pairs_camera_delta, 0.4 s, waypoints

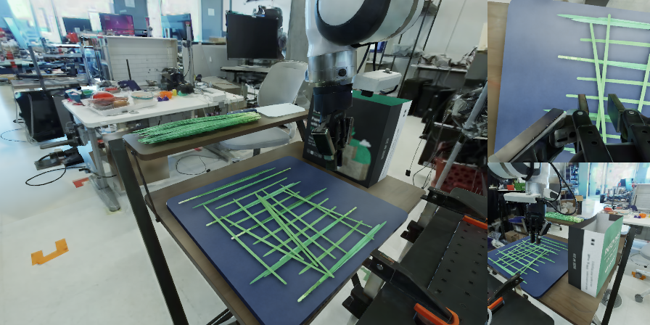R 197 0 524, 14 94 30, -68 31 -66, 28. Camera 361, 4 -89 -46

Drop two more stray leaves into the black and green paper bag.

position x=-17 y=+71 z=+14 rotation rx=-4.9 ry=+2.2 rz=-4.7 grip=-1
